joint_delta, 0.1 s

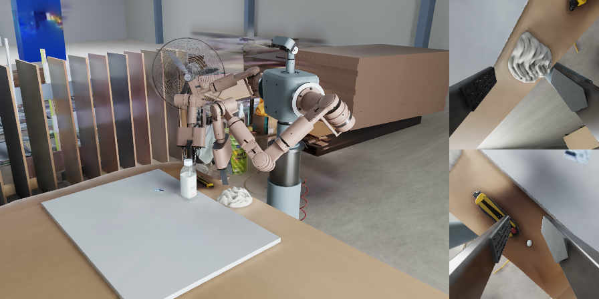R joints -25 67 28 -89 67 87 -4, 466 -155 102, 16 30 -94, 88 -48 -1, 44. L joints -136 -99 139 -95 -52 128 -41, 375 154 139, -20 -7 -98, -55 -82 17, 81. Camera 948 1677 863, -32 -88 -34, -94 34 0

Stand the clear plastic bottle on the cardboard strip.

R487509542477497455498510 L500500500500500500500501
